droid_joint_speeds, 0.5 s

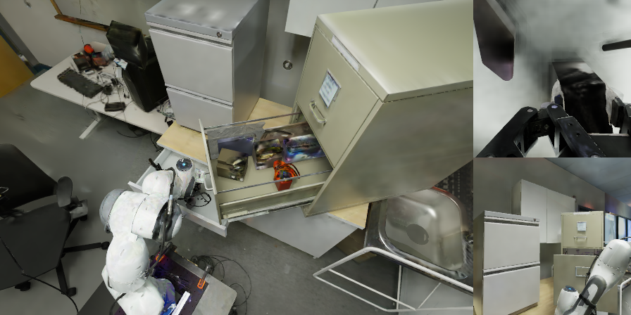R joints -12 20 28 -138 -5 166 39, 515 188 -67, 16 18 -97, 34 91 23, 39. Camera 102 -346 1116, 49 28 -82, 50 -87 0

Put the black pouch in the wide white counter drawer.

[0.00, 0.01, 0.00, 0.02, 0.00, -0.03, 0.01, 0.97]
